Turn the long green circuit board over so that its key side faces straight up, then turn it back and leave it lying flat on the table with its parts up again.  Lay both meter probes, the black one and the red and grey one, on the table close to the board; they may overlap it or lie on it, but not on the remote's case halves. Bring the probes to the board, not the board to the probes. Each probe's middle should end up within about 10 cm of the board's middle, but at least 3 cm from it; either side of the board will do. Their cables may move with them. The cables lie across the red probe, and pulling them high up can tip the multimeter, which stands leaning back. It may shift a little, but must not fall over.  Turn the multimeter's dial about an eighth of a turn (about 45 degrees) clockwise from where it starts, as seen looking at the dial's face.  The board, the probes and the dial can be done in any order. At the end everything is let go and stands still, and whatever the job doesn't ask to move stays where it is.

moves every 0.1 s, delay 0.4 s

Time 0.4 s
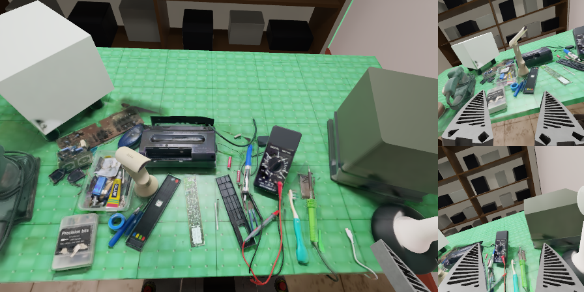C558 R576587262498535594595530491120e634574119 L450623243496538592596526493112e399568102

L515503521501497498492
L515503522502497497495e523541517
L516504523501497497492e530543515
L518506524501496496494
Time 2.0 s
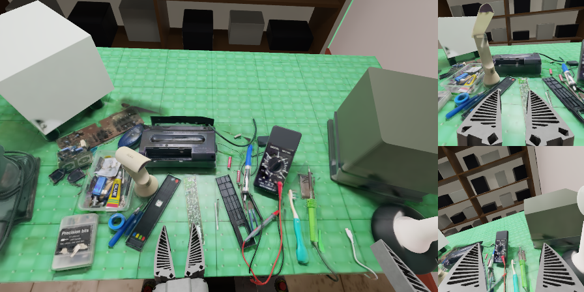C558 R576587262498535594595530491120e634574119 L489640282486540590599504514052e445620141

Le507500495
L501503499
L500503498
L500503499
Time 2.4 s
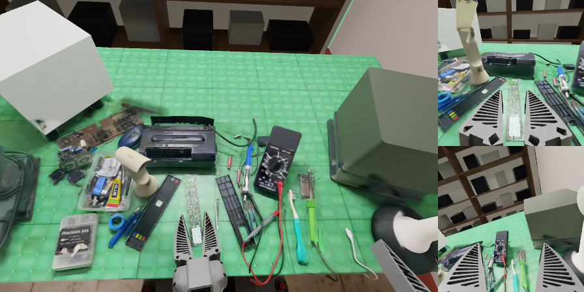C558 R576587262498535594595530491120e634574119 L494640287486540591599500515049e454621145

L500502499
hold
hold
hold
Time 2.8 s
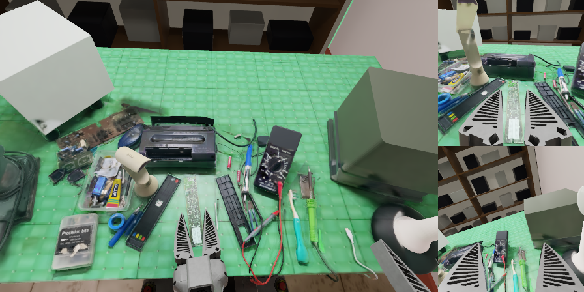C558 R576587262498535594595530491120e634574119 L494641286486540590599500516049e455621145

hold
L499507506502499500500
L499514512504499500500
L498519518505499501500
L496520522506498501500e504500508
L496518517504499500500e506500505
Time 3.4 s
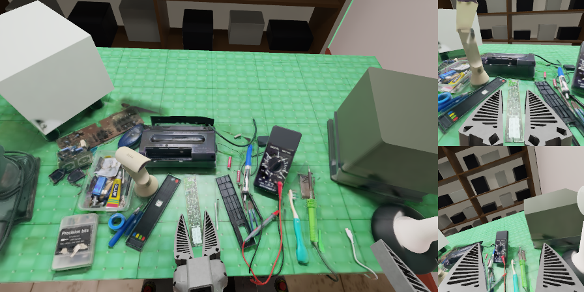C558 R576587262498535594595530491120e634574119 L494642287485540590599500516049e455621145

L500515509
L500509505
L500505503
L500504501500499500495
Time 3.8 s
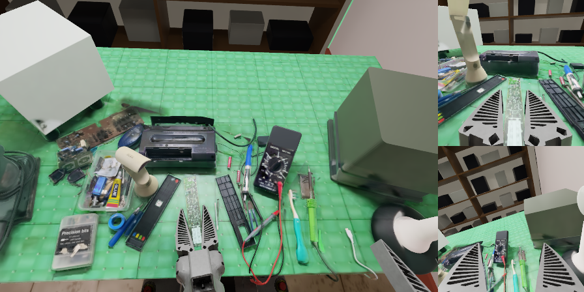C558 R576587262498535594595530491120e634574119 L493652293484535592598500517049e455621146

L500503500500500500495
L501503500500500500494
L501503500500500500494
L501503499499500500494
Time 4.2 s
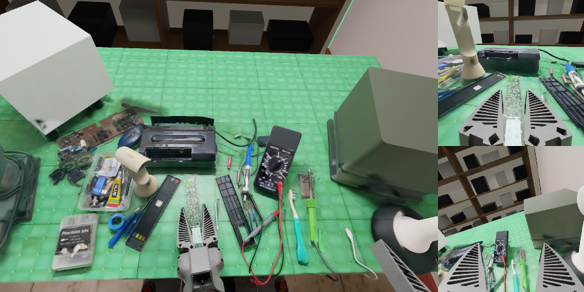C558 R576587262498535594595530491120e634574119 L493653295483533593598500518046e456621147

L501503499499500500494
L501503499499500500494
L500503499499500500494
L500503499499500500494
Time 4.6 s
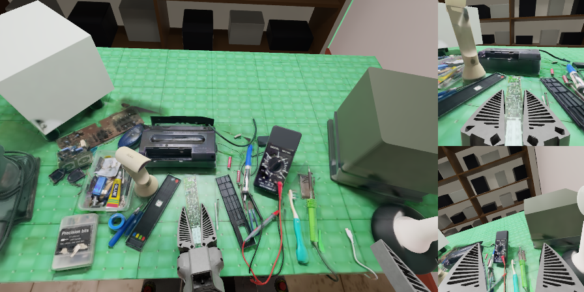C558 R576587262498535594595530491120e634574119 L492653295483532593598500518038e456621147

L500503499499500500494
L500503499499500500495
L500503499499500500495
L500496499499500500507
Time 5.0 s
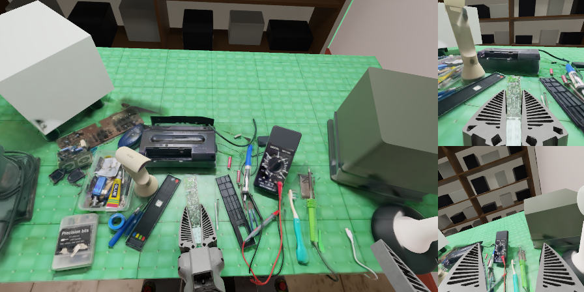C558 R576587262498535594595530491120e634574119 L493653295483533593598500518032e456621147

L500490499
L499479500
L500472501
L500476501
